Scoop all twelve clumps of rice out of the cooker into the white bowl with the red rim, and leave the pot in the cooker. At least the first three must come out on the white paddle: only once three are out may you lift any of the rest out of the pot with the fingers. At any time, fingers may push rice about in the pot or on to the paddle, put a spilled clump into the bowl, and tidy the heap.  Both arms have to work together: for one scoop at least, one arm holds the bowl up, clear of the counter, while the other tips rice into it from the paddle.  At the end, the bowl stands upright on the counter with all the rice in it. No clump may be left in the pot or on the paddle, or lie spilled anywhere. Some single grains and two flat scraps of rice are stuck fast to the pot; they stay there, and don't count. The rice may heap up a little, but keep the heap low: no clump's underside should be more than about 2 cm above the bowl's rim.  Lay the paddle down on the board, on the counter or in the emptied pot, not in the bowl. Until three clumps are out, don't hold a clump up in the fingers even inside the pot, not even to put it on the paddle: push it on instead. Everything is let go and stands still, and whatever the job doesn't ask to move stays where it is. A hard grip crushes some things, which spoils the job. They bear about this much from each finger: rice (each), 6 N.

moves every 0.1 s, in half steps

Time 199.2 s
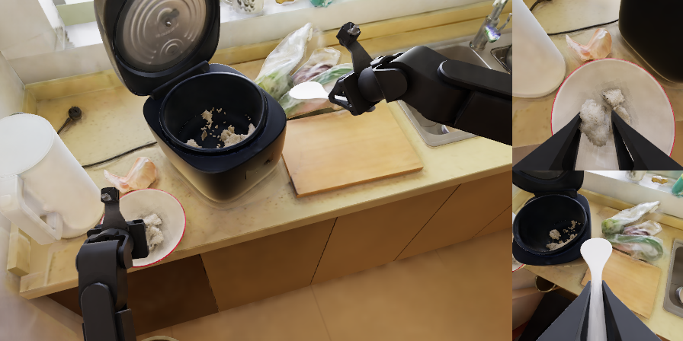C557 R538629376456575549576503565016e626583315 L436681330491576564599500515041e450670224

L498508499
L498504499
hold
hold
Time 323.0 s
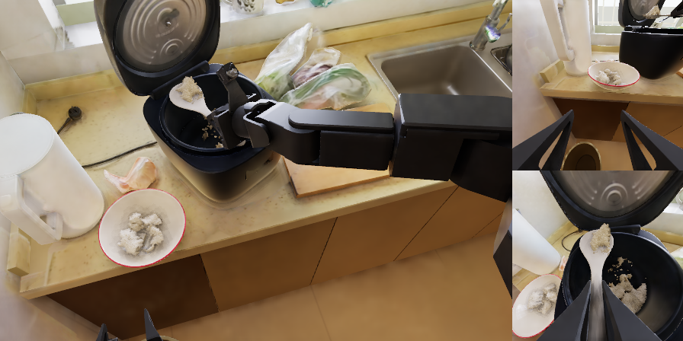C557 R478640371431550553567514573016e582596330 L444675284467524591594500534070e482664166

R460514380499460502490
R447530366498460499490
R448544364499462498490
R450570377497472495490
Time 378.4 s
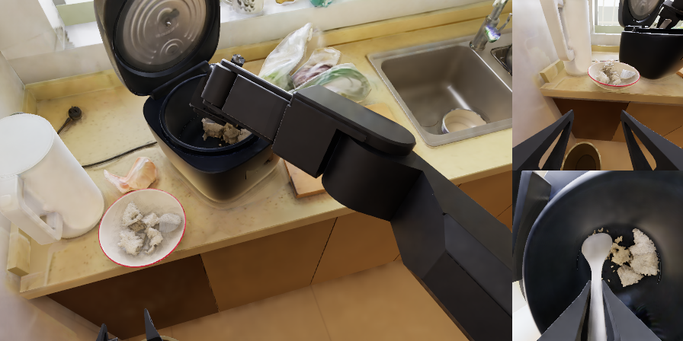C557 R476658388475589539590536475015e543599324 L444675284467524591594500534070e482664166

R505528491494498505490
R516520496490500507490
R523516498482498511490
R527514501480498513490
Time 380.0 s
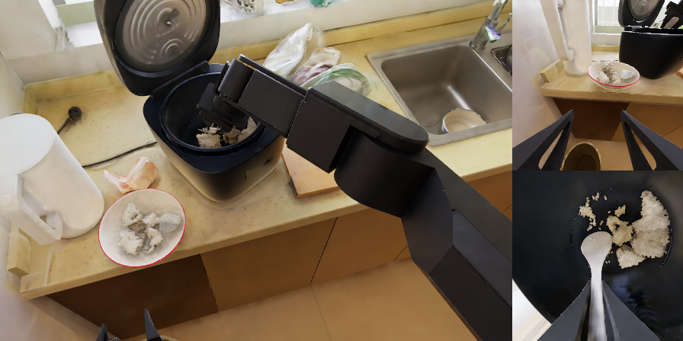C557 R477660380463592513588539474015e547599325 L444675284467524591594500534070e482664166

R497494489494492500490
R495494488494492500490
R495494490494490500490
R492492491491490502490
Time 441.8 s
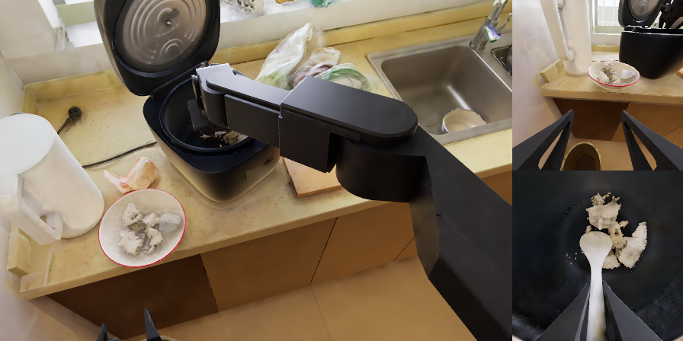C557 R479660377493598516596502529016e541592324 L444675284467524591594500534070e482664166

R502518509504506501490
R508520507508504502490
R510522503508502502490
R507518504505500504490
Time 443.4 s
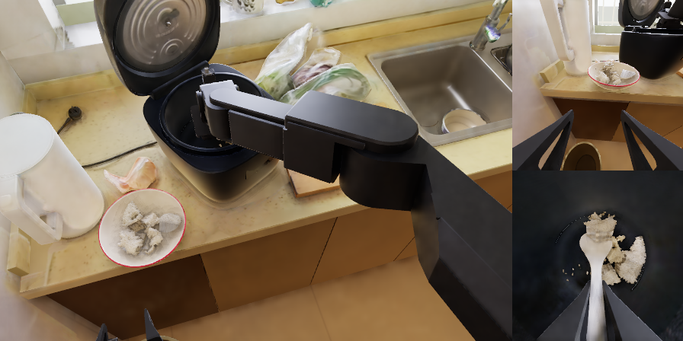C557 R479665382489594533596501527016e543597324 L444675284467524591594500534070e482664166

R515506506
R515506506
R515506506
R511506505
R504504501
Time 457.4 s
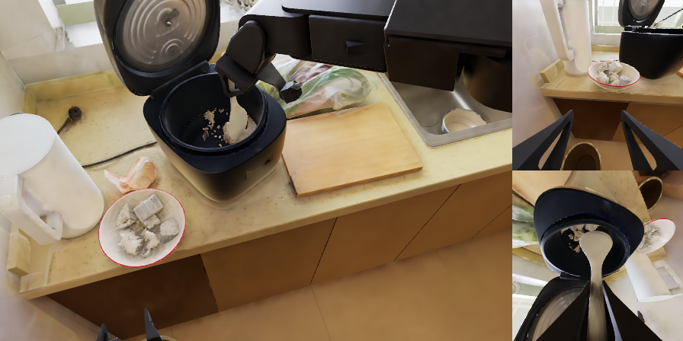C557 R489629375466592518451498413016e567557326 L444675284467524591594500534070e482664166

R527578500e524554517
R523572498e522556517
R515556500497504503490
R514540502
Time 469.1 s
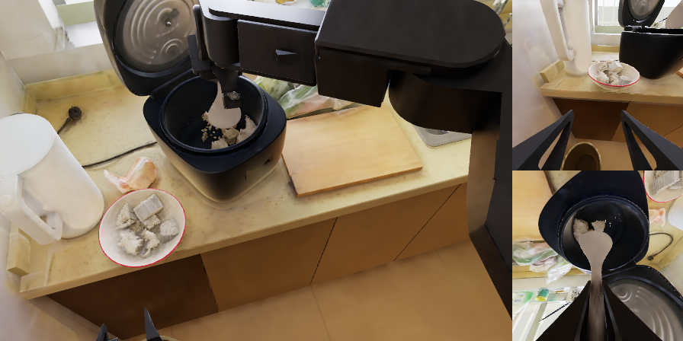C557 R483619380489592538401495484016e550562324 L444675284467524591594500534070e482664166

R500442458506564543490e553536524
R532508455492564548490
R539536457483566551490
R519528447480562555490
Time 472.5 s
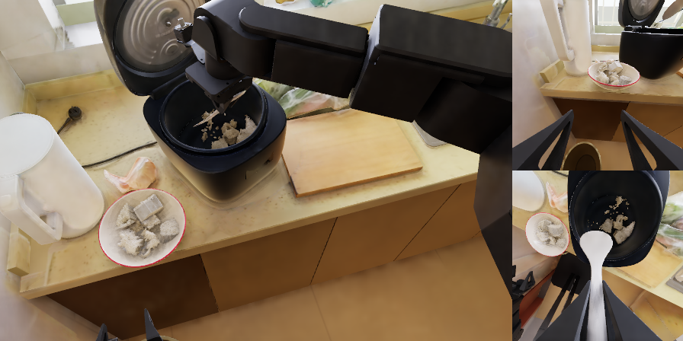C557 R487621359491599509570500571016e565571329 L444675284467524591594500534070e482664166

R544626534492526491490e498538506
R541626518495524490490
R518598511485512487490
R501574513476504483490
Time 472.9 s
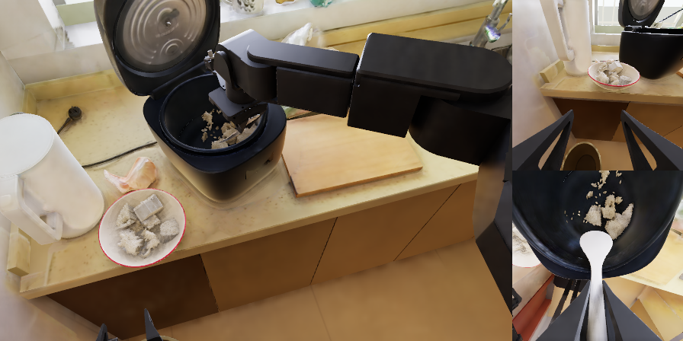C557 R495642366500600502580498560016e561578329 L444675284467524591594500534070e482664166

R479550523478504483490e401506482
R465548515478500483490e377510471
R479546521492502479490
R484546520496508484490
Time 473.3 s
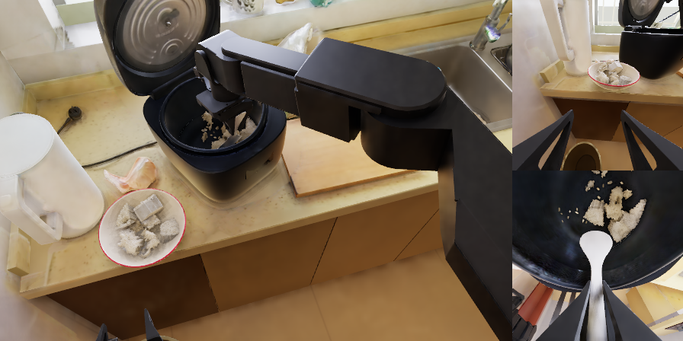C557 R490648370511599490580497560016e544579325 L444675284467524591594500534070e482664166

R495546503495504490490
R496540493497502495490
R495520490
R495514490
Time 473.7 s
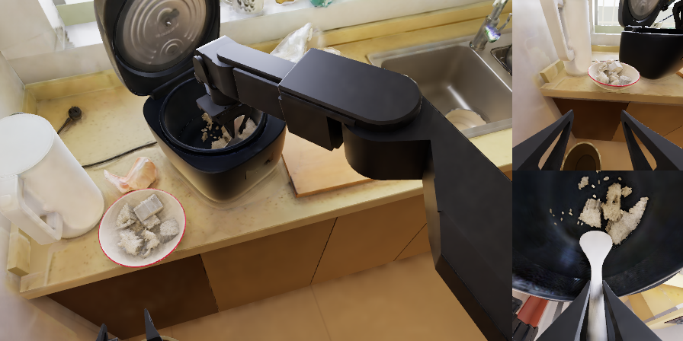C557 R490652371514598489581495559016e539582323 L444675284467524591594500534070e482664166

R495514490
R495514490
R495514490
R495512490
R494506492
R495502496
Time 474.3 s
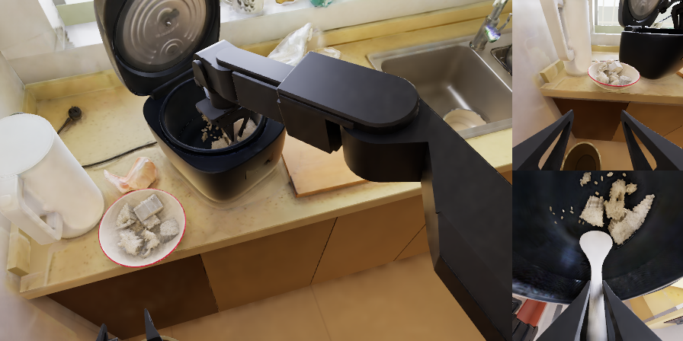C557 R490654370514598488580496559016e538583323 L444675284467524591594500534070e482664166

hold
hold
hold
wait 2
R503504503498498501490
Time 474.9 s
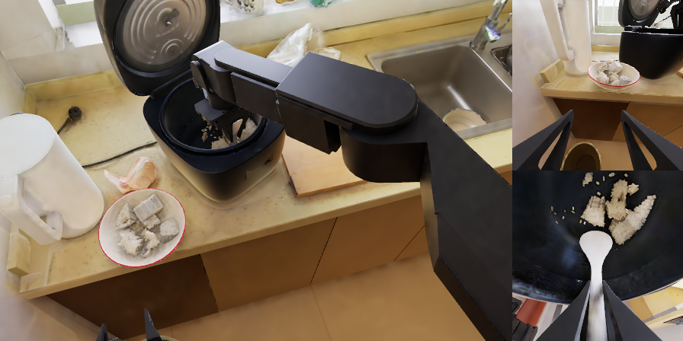C557 R490654370514598488580496560016e538583323 L444675284467524591594500534070e482664166

R506508508497496503490
R507512510496498505490
R504508507498498506490
R502506509502494509490
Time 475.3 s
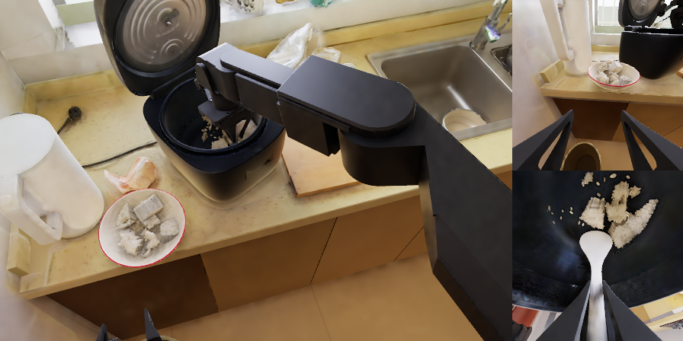C557 R491656371513598488578497563016e538585323 L444675284467524591594500534070e482664166

R502504509505488512490e521486508
R505506510505488510490e521484508
R500500500500500500490
R500500500500500500490
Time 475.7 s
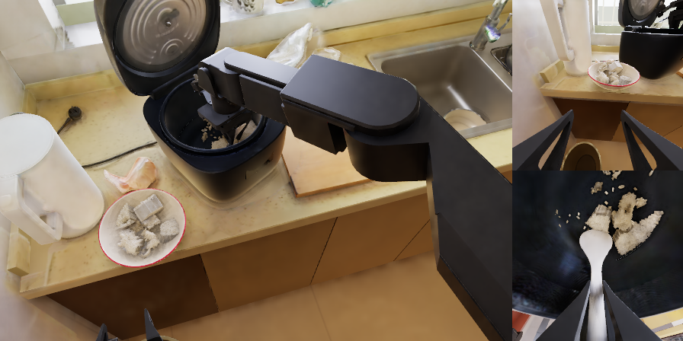C557 R489658371508599491574501568016e539584324 L444675284467524591594500534070e482664166

hold
hold
R504498501
R504498501
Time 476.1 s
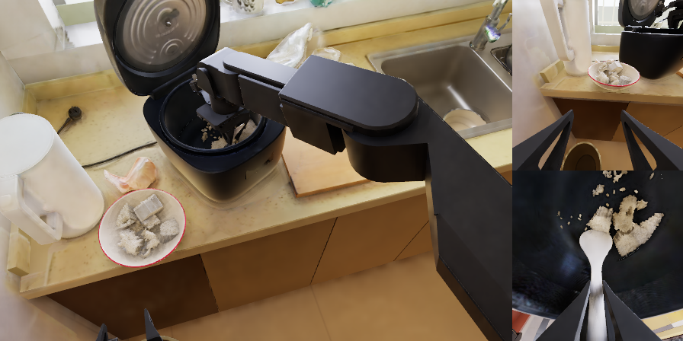C557 R488658371507599491573501568016e539584323 L444675284467524591594500534070e482664166

hold
R504498501
R503498503
R505498504
R507492504500498500490
R511488505501496498490
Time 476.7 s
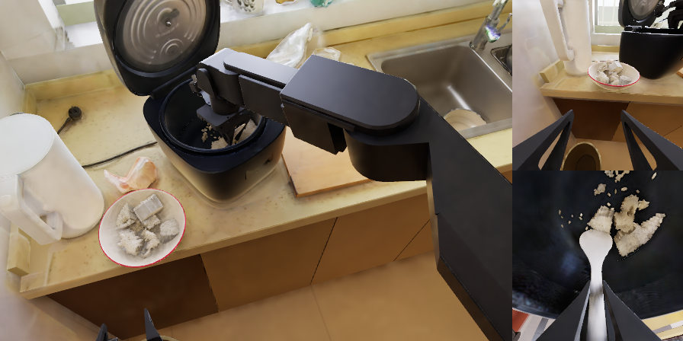C557 R489658371507599491572501569016e539584324 L444675284467524591594500534070e482664166

R513486506501494498490
R508484507502494499490
R511482512
R513482512
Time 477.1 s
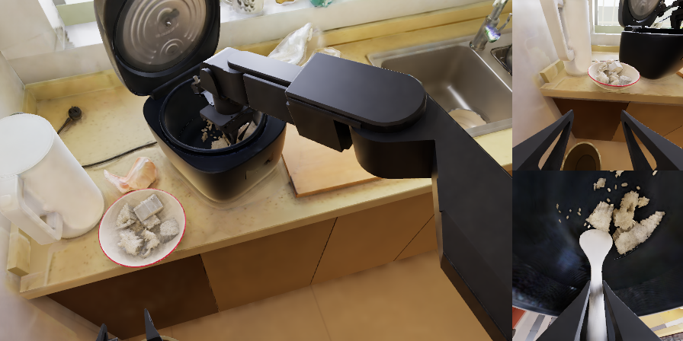C557 R490658371508599491570501571016e541583324 L444675284467524591594500534070e482664166

R515482515504498501490e508476502
R513482514e506474502
R508484517510494503490
R499492516510490507490
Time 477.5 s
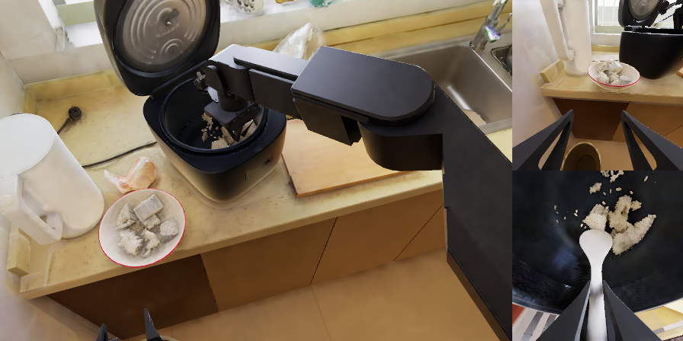C557 R492657373506600494568500574016e543581325 L444675284467524591594500534070e482664166

R499496512509488505490
R494496513511488505490
R489496509512488503490
R490494507514490502490
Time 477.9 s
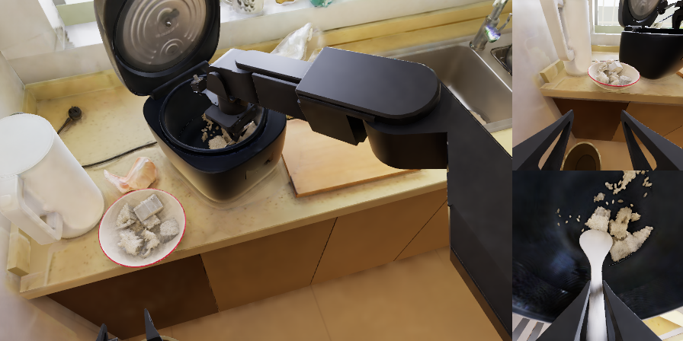C557 R491659374503600501561497579016e544581325 L444675284467524591594500534070e482664166

R487494509513492504490
R488492507511490505490
R492492514510492507490
R494492515508494509490
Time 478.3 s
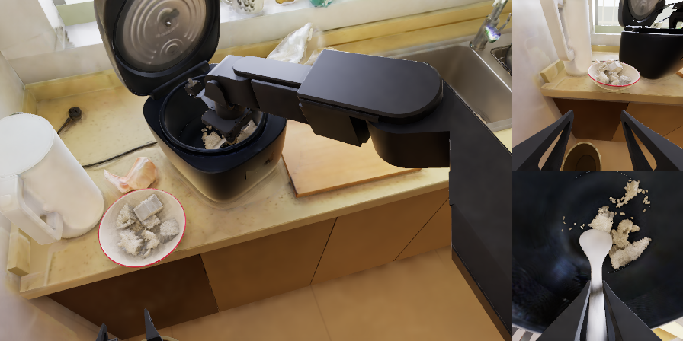C557 R488660375498600507556495582016e545580326 L444675284467524591594500534070e482664166

R494492515508494509490
R494496513508494509490
R490496512506494508490
R490498512504494507490
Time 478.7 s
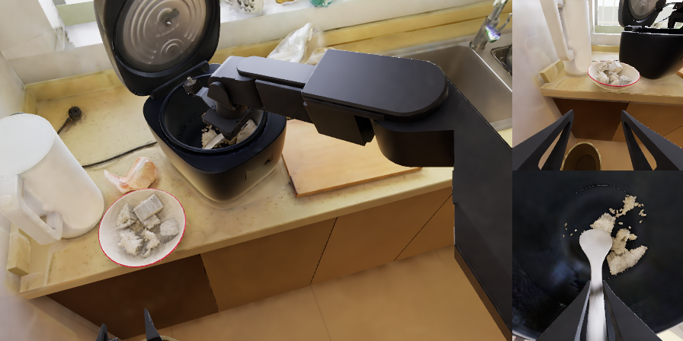C557 R486660376492599511552494585016e546580326 L444675284467524591594500534070e482664166

R493498510505498506490e506512502
R494498513505500504490e504512501
R489506509500500508490
R493510508
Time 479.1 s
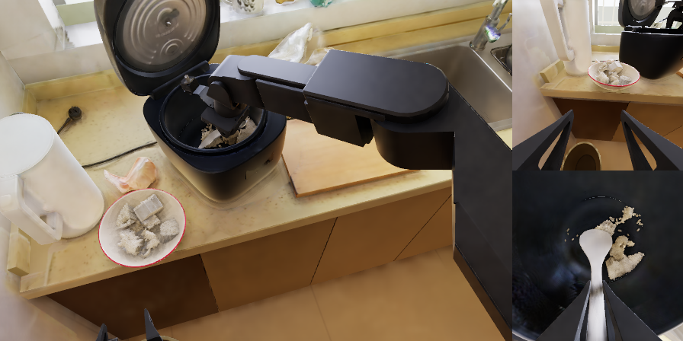C557 R485659378489598514550493586016e547581326 L444675284467524591594500534070e482664166

R491504510501502502490
R485500508502498501490
R477500506
R474506505503498505490
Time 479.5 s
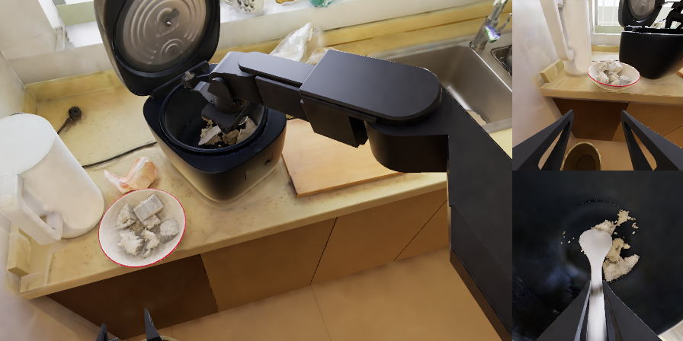C557 R484659380488598515549493587016e545582326 L444675284467524591594500534070e482664166

R476510503504496507490
R484514504505496512490
R485514502506496514490
R494512498502498509490
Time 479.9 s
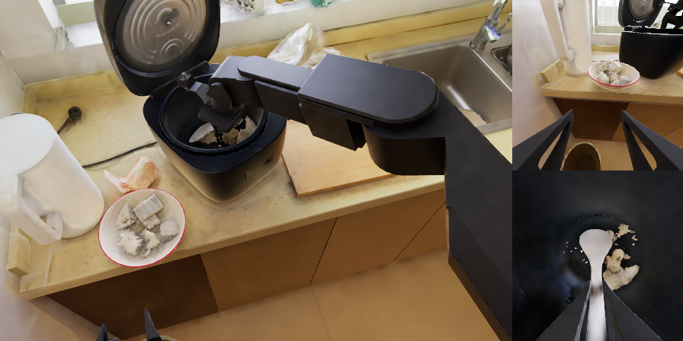C557 R481660382481596519547492588016e545584326 L444675284467524591594500534070e482664166

R501510496
R499506498
R498504499
R498504499
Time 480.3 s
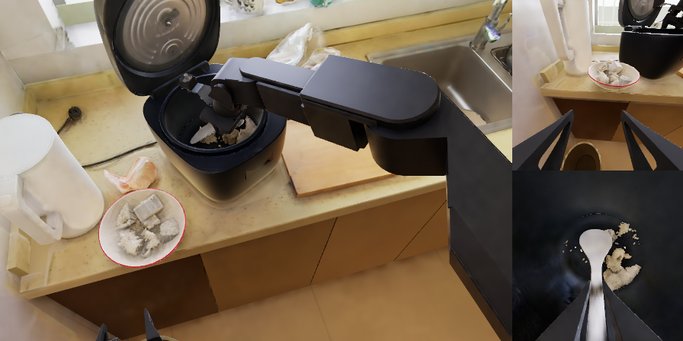C557 R481661381480596519547493588016e546584326 L444675284467524591594500534070e482664166

R498504499
hold
hold
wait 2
R493494488492516498490
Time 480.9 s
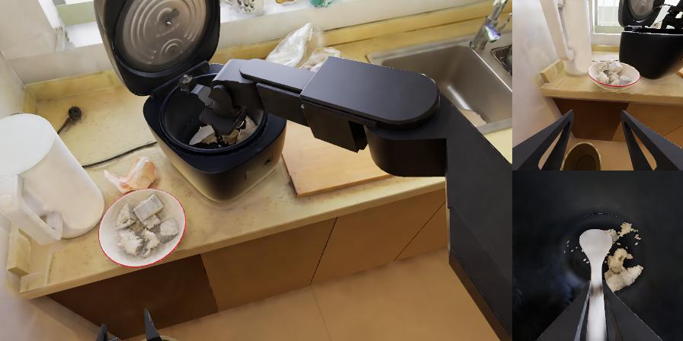C557 R482662381481597518550494587016e546585326 L444675284467524591594500534070e482664166

R488486478485532496490
R479486465482534503490
R471488456487532509490
R475488455483530508490
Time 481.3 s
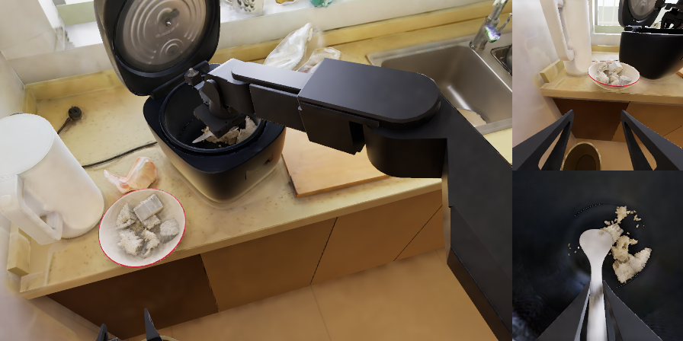C557 R480660376484598512572503570016e546584326 L444675284467524591594500534070e482664166

R482484461482530505490
R488482478482534503490
R484480475482532503490e494506498
R480484482491516504490e494506498
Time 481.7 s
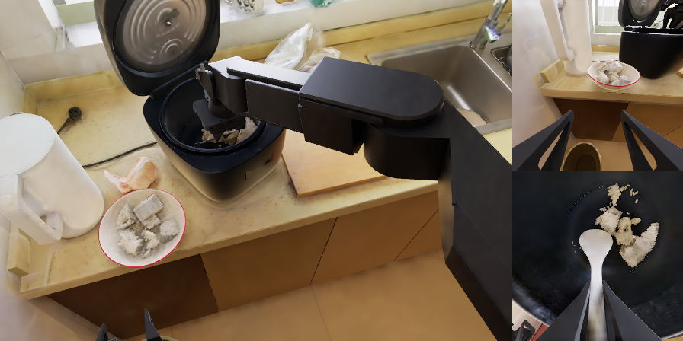C557 R481658374484599505587511549016e547585326 L444675284467524591594500534070e482664166

R476494483496500505490
R484502485
R485502485
R485500485
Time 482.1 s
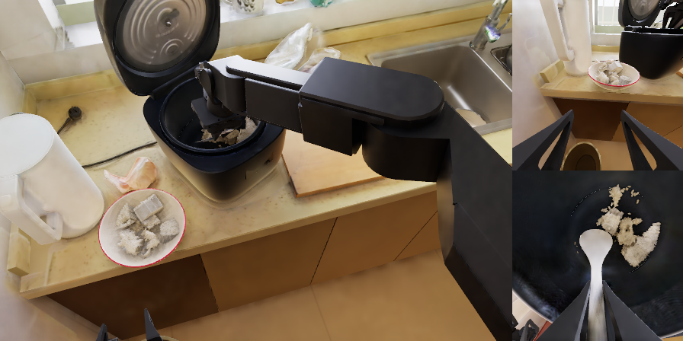C557 R480657373484599505587512548016e547585326 L444675284467524591594500534070e482664166

R485502485
R489500488
R493500494
hold
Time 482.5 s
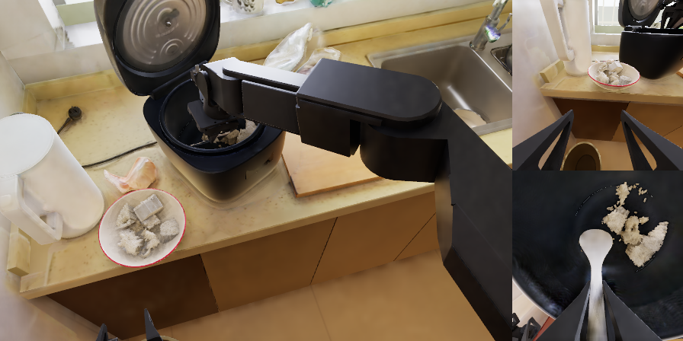C557 R479657372483598504586513549016e546585326 L444675284467524591594500534070e482664166

hold
hold
R500502500498508499490
R504502501497516497490
R502504501497518497490
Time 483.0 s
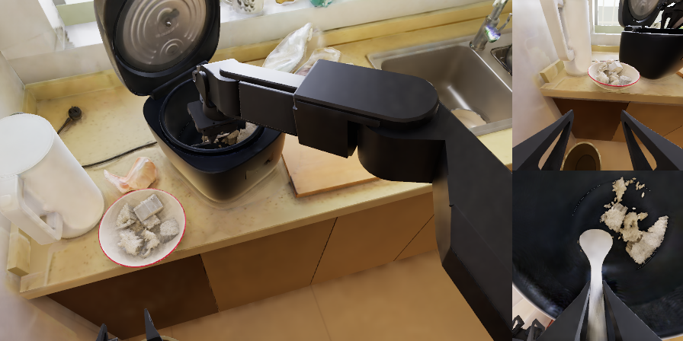C557 R479658371485599504589512544016e545585326 L444675284467524591594500534070e482664166

R503504505499520498490
R504504509498522499490
R502504509496522499490
R501504511496524499490
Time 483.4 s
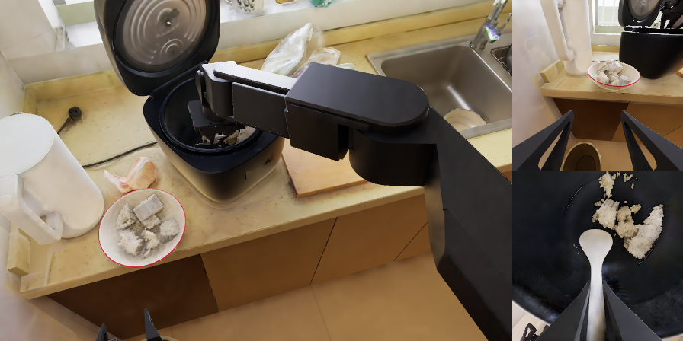C557 R479659372487599504595511530016e542586325 L444675284467524591594500534070e482664166

R499506510498524501490
R500504508499514502490
R504502507
R504498507
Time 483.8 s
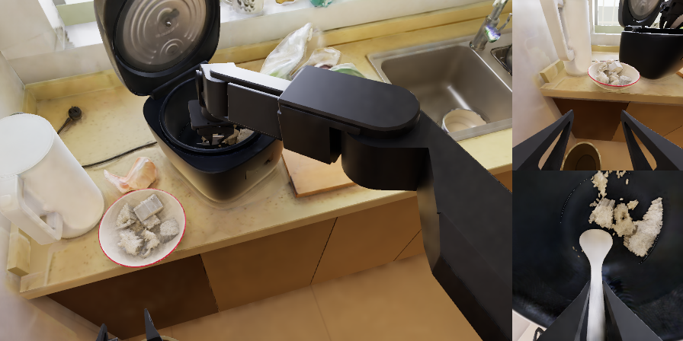C557 R479660372487599504597512523016e540587324 L444675284467524591594500534070e482664166

R502498507
R502498507
R503498505
hold
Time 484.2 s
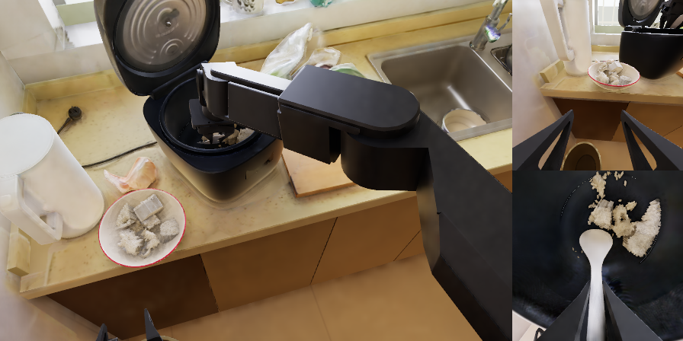C557 R479660373487599504597512522016e540587324 L444675284467524591594500534070e482664166

hold
R500502506
R499510512
R497514510
R500514508504502499490
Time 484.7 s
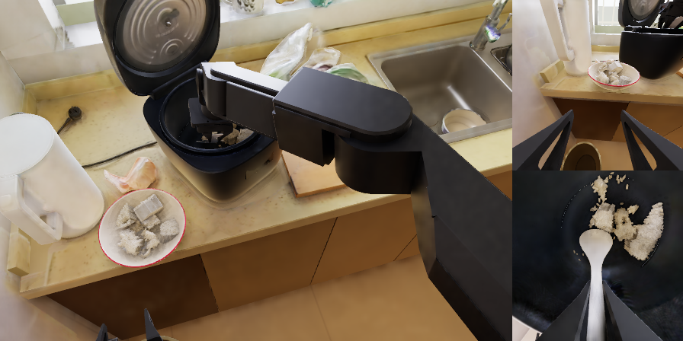C557 R478661374486599504597513522016e538588323 L444675284467524591594500534070e482664166

R501514511507500498490
R501514511510498501490
R499520510512498501490
R500516506506496500490
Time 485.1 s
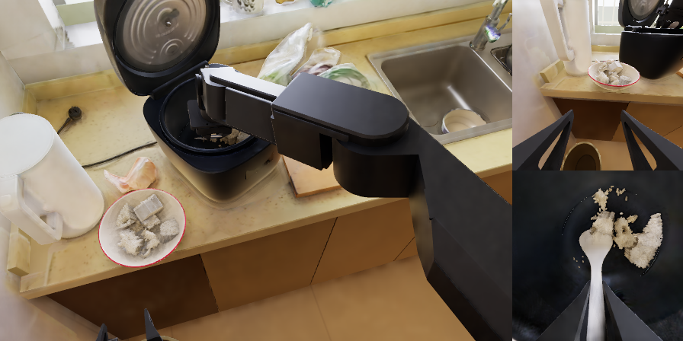C557 R477663376485598511597512523016e537589323 L444675284467524591594500534070e482664166

R504512509504496499490
R505516512506496500490
R505516512506496500490
R504518509508496500490
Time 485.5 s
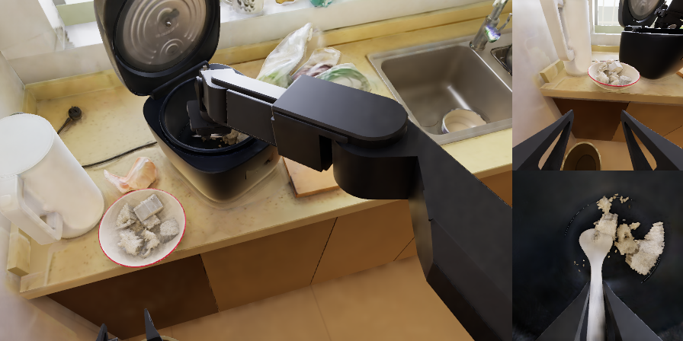C557 R476664378483597515595513527016e537590323 L444675284467524591594500534070e482664166

R506518508512498501490
R507522506510496501490
R509518505508492500490
R516520511510494501490
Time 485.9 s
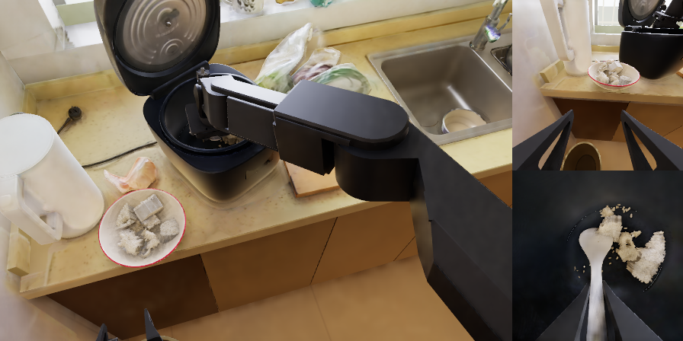C557 R475665380481596522595512530016e538592323 L444675284467524591594500534070e482664166

R500500500500500500490
R500500500500500500490
R496498501
hold
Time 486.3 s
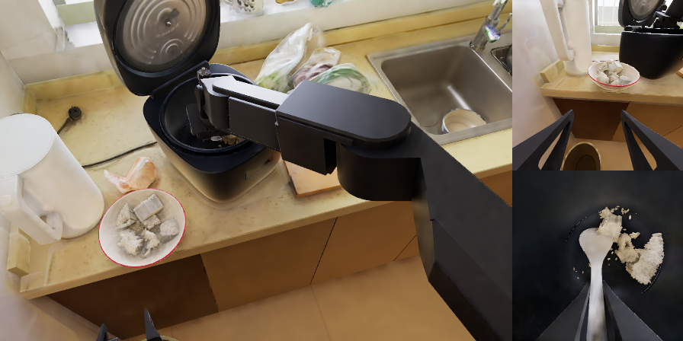C557 R475665380481595523594512531016e539592323 L444675284467524591594500534070e482664166

hold
hold
R504496499
R507494498
R506494500
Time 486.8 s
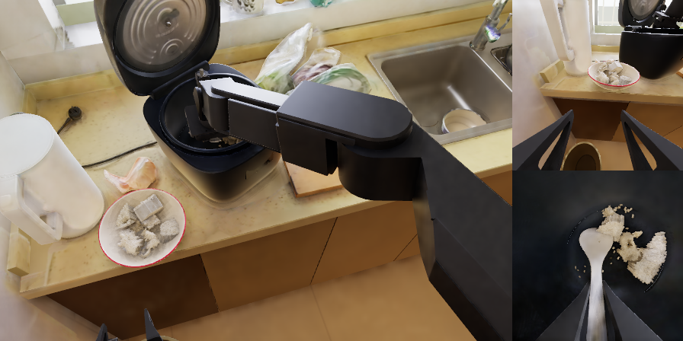C557 R474665379480595523594512532016e540592323 L444675284467524591594500534070e482664166

R508494507
R512494510
R512494510
R512494510
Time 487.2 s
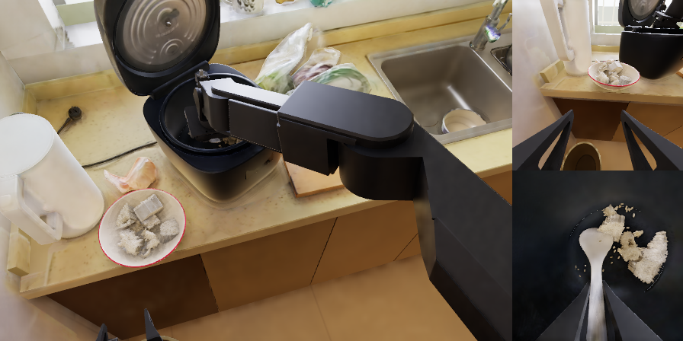C557 R474665379480595523594512533016e540592324 L444675284467524591594500534070e482664166

R510494509
R505496506
R501496502
R501496502
R501496502
R499496502
hold
R499496502
R499496502
R499496502
R499496502
hold
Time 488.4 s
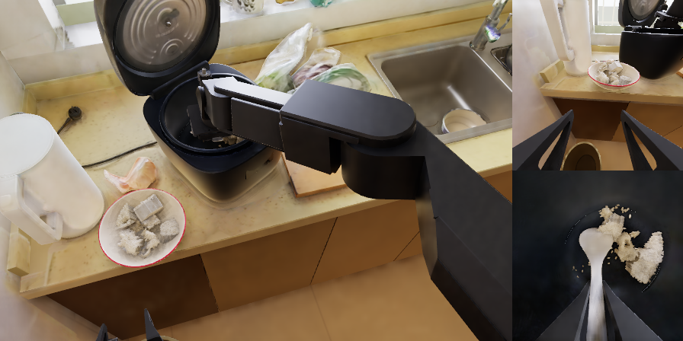C557 R475665380480595523594512532016e541592324 L444675284467524591594500534070e482664166

hold
hold
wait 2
R504502499498506506490
R511504499499512512490
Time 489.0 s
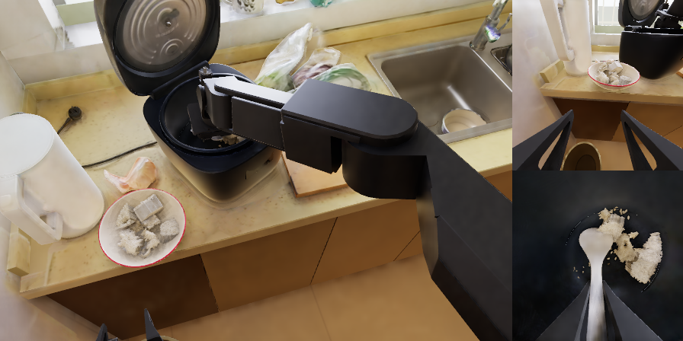C557 R476664380479595524595514529016e542592324 L444675284467524591594500534070e482664166

R515506498497512510490
R516514494496508505490
R510514495496504501490
R515514498494502498490
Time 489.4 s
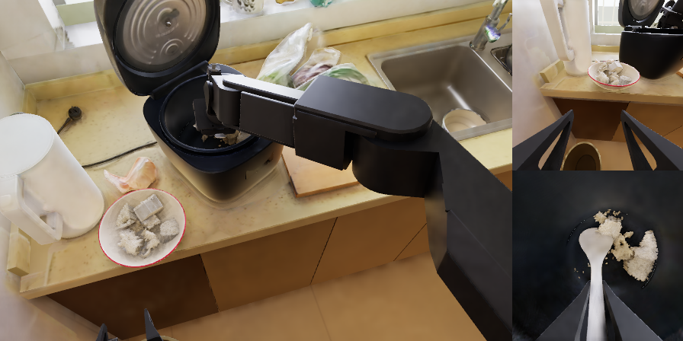C557 R477663381476594525595518524016e546592326 L444675284467524591594500534070e482664166

R516512503495504496490
R517514505495504494490
R517514507498502491490
R512512510503502490490
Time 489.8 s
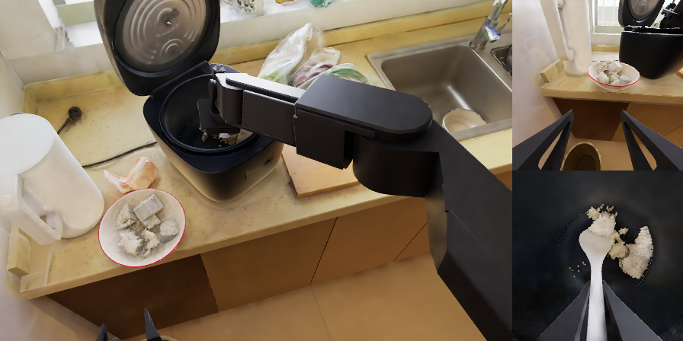C557 R480664381479595522596516522016e546592326 L444675284467524591594500534070e482664166

R505512506511502491490
R496510501515502490490
R493512496510498493490
R490510491503496497490
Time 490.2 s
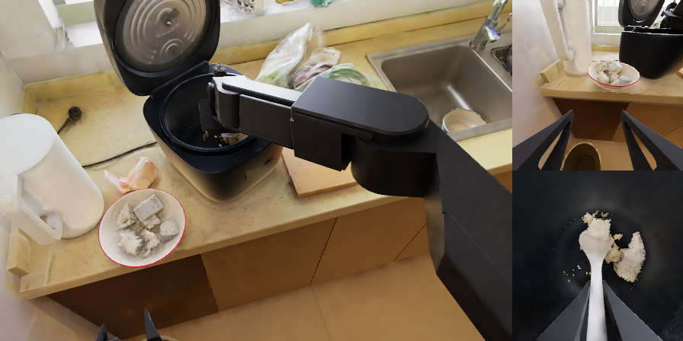C557 R481664383483594529597511521016e545592325 L444675284467524591594500534070e482664166

R490510491
R492512491
R492512491
R491512489
R493510490
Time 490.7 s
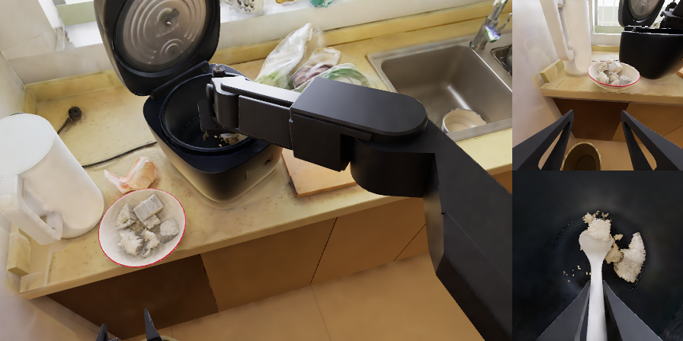C557 R481665383484594529597510521016e544592325 L444675284467524591594500534070e482664166

R494506492
R497506495
R497506495
R499506496
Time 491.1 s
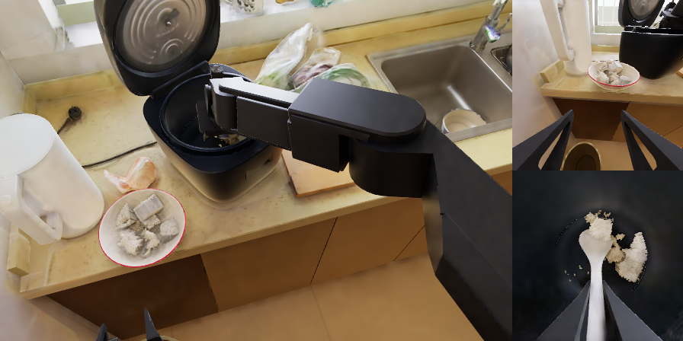C557 R480665382484594529597510522016e544592325 L444675284467524591594500534070e482664166

R499506498
R502506499
R501504498
hold
